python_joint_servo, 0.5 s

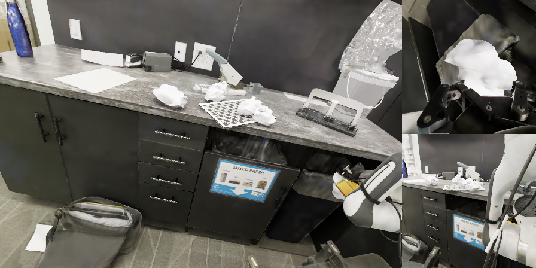R joints -43 60 -8 -114 -24 228 45, 503 -452 -146, 66 -38 -65, 73 53 44, 75. Camera 32 367 358, 82 -24 -52, -18 -97 18
arm.servo_j([-0.756, 1.056, -0.134, -1.993, -0.418, 3.980, 0.788])
arm.gripper.move(0.075)

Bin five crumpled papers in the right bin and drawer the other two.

arm.servo_j([-0.796, 1.279, -0.077, -1.638, -0.392, 4.045, 0.718])
arm.gripper.move(0.035)
